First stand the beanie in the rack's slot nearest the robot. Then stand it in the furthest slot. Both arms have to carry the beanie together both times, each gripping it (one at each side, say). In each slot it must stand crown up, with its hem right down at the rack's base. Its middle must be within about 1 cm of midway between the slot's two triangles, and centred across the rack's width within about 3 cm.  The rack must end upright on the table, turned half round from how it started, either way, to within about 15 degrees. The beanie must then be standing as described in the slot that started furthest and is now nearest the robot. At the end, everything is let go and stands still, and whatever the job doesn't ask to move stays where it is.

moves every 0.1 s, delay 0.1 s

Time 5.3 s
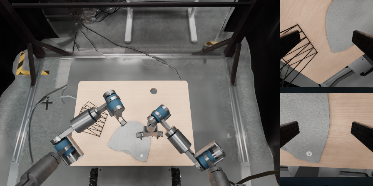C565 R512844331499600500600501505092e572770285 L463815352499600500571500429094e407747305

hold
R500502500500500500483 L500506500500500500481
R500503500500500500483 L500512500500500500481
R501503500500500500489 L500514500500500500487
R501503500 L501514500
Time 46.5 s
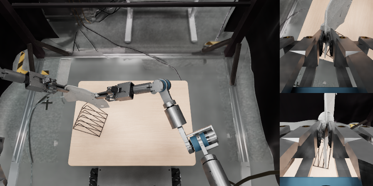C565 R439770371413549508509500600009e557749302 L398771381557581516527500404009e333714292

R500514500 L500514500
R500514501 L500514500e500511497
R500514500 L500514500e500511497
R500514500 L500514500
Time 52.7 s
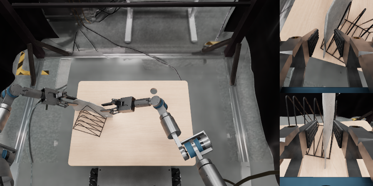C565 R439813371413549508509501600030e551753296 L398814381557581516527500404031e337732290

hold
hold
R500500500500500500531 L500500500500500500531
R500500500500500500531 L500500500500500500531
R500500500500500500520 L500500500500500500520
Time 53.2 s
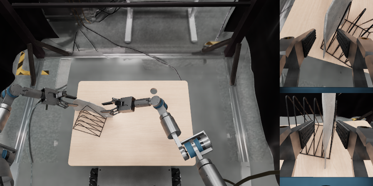C565 R439813371413549508509501600049e551753296 L398814381557581516527500404050e337732290

R500500500500500500505
hold
hold
hold
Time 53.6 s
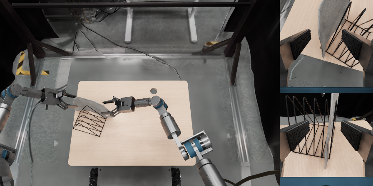C565 R439813371413549508509501600060e551753296 L398814381557581516527500404061e337732290

hold
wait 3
R502497500 L498494498
R505494500 L495489497500501501500
R507494499 L494488497500502502500
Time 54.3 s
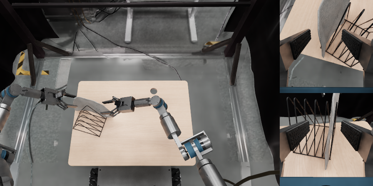C565 R440810372413549508509500600060e552754295 L397812380556581516527500404061e336731289

R508493500 L495487498
R507494499 L495487498500501502500
R507494499 L495488497
R506496499 L495489498
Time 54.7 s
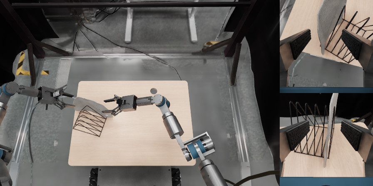C565 R442808371413549508509500600060e555756295 L396807379555582515525501403061e334728289

R512489499 L496483493500505506500
R519481499 L496476487500510512500
R522480499 L500476486501512513500
R523480499 L504480484501511513500
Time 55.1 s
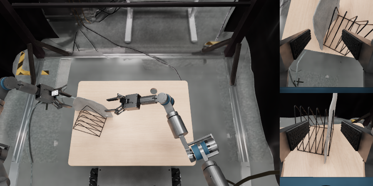C565 R449800371413549508509500600060e561760294 L394798374544589509513503401061e334721292

R518486500 L506486488500508510481
R513491500 L505491492500506507481
R511491500 L505493493500505506488
R510491500 L506495492500505506500
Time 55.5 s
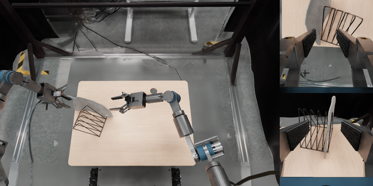C565 R456795370413549507508500600060e567761294 L396793369533594505503504400041e335715295

R508493500 L505494494501504505500
R509493500 L506495494500504504486e507504505
R510491500500499500500 L508495493500505505486e510507507
R511491500 L509495492500505506491
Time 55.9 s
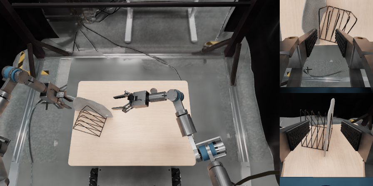C565 R460793370413549507508500600060e570761294 L399791367526596503496504400026e338714297

R510491500 L509495493500505505500
R509492500 L508495494500504505500
R510492500 L508494495500504505491e512505508
R510491500 L509494495501505505491e513508508
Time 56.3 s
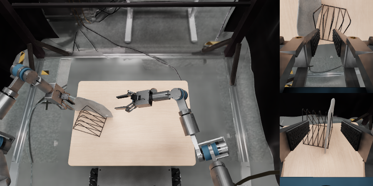C565 R464789370414550506508500600060e572761295 L402788364518598501489503401023e342714301

R509492500e500500499 L509496494500504504494
R508493500e499500499 L508496495500503504500
R507494500 L507496496500503504500
R507495500 L506496496500503503500e512507506
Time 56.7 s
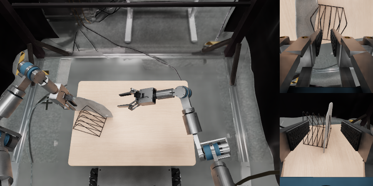C565 R468785370413549507508500600060e574761295 L406787361512599500483502401017e347715304

R505497500 L504497497500502502500e510511504
R513489500 L514491494500506507500
R523480500 L524484490500510512500
R516487501 L516488495501507507500
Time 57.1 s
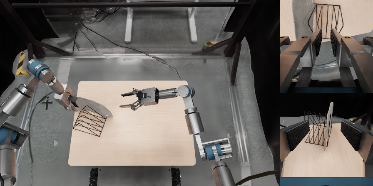C565 R474781370413550506508501600060e576761295 L412783358502600499474500403017e353716308

R504497501 L504496500e508504503
Le503506500
hold
hold
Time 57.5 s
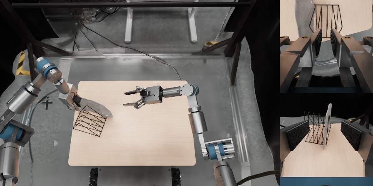C565 R475779371413550507508500600060e578761296 L412782359500600500473500404017e358715310

hold
hold
hold
L500506500
L500512500
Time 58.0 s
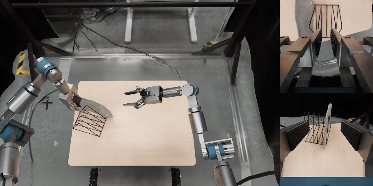C565 R475780371413550507508500600060e578761296 L413782359500600500473500404017e358716310

L500514499
L500514499e505518498
L500514500e505519498
L500515499
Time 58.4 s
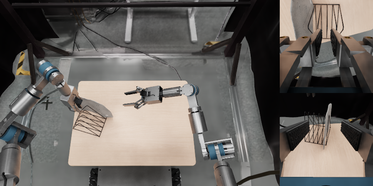C565 R475780371413550507508500600060e578761296 L412788358500600500473500404017e358720309

L500515499
L500510499
L500509500
L500512500
